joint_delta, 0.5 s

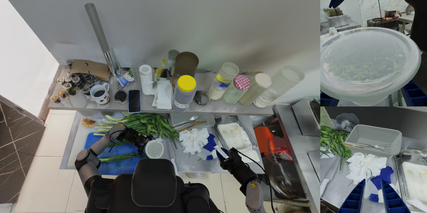R joints 62 -49 -69 -130 56 -57 43, 244 -410 249, 75 32 -59, 40 -92 2, 31. L joints -42 45 -40 -89 -50 -78 1, 249 -13 149, -49 -84 -24, -86 50 -1, 89. Camera 43 -39 1222, 45 0 -89, 2 -100 1

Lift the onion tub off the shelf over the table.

R500500500500500500500499 L455502381554548511592460
